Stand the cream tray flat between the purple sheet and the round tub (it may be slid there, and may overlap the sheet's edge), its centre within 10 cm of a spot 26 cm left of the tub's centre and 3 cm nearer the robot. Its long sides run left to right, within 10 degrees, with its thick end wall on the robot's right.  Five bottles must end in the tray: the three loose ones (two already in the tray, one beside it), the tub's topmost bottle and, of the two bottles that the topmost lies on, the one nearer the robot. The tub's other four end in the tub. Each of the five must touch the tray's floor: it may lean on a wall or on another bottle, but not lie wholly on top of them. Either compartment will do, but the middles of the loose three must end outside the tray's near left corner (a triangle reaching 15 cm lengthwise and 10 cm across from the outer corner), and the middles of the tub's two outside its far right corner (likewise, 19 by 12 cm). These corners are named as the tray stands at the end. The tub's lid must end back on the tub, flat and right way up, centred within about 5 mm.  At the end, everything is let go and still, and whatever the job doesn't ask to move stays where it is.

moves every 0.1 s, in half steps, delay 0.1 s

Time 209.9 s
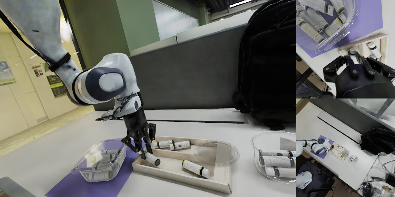C515 R483575357506599492577500564023e426422309

R505512512
R505512514
R507508515
R507502515
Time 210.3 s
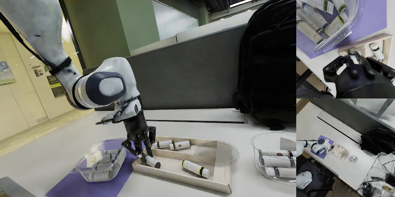C515 R482578356507599492577500564023e427423310

R507500515
R507500515
R507500515
R507500515
R507500515
R505500510
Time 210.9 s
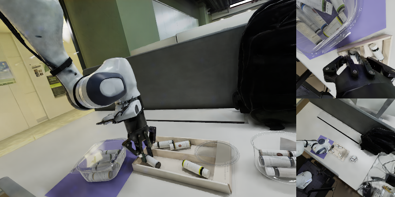C515 R483578357507599492577500564023e427423311

R503498506
hold
hold
R498498496
